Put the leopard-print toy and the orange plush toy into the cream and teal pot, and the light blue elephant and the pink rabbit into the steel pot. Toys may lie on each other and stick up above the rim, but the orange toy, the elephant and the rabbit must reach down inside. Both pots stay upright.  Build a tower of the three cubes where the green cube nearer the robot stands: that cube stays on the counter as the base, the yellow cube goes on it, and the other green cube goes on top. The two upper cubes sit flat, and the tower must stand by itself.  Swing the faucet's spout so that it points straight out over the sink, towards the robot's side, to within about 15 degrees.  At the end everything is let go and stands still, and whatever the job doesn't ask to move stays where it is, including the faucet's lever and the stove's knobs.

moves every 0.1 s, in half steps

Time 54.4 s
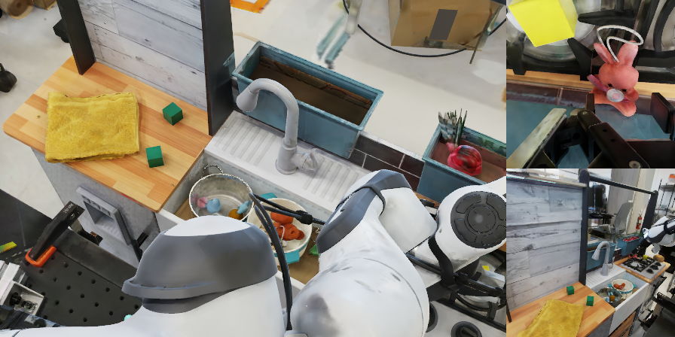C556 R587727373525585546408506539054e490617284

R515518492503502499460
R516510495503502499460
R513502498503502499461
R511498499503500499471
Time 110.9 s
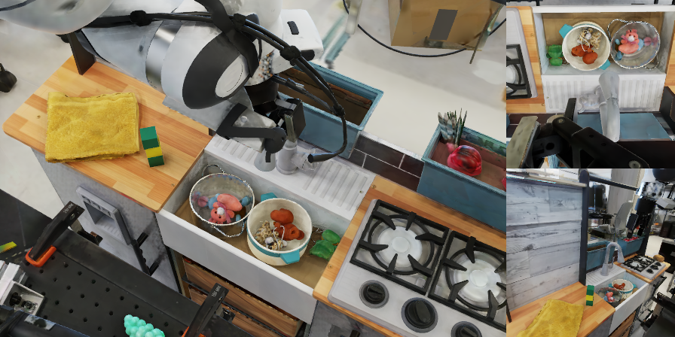C556 R498672381505599511413499550090e442534301

R500500506
R499500508
R500500506
R499500504
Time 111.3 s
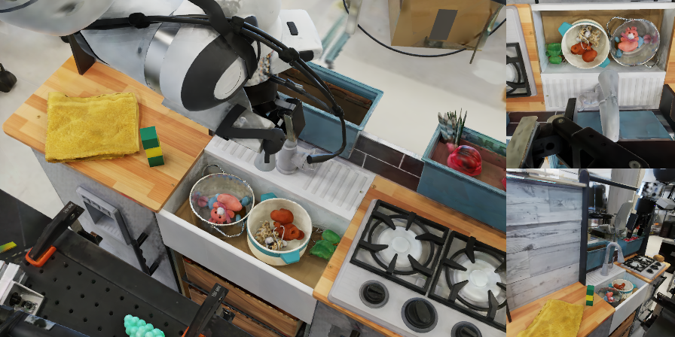C556 R498672381506599512414499550090e442534300

hold
hold
hold
hold
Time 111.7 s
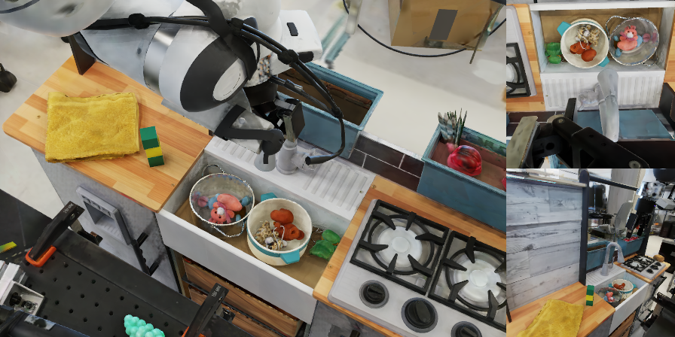C556 R498672381506599513414498551090e442534300

hold
hold
hold
hold
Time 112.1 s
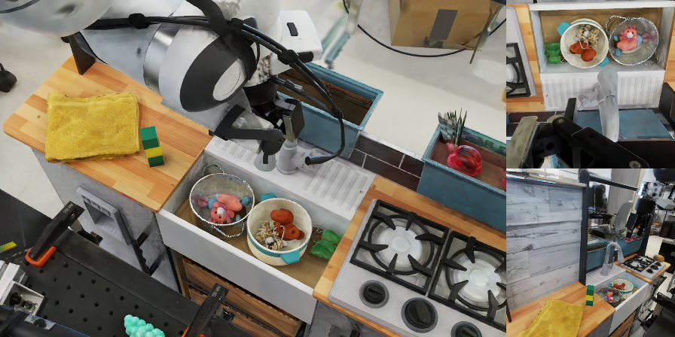C556 R498672381506599513414498551090e442534300

hold
hold
hold
hold
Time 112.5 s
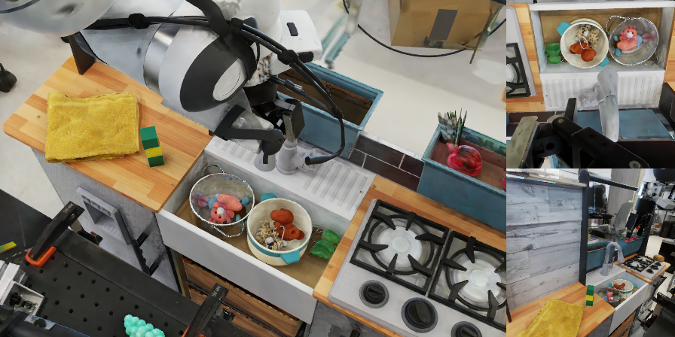C556 R498672381506599513414498551090e442534300

hold
hold
hold
hold
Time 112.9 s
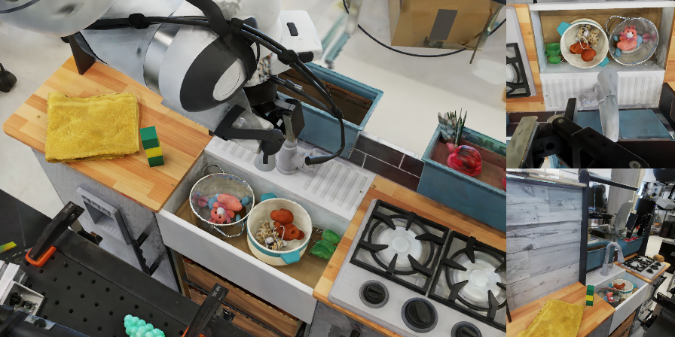C556 R498672381506599513414498551090e442534300

done
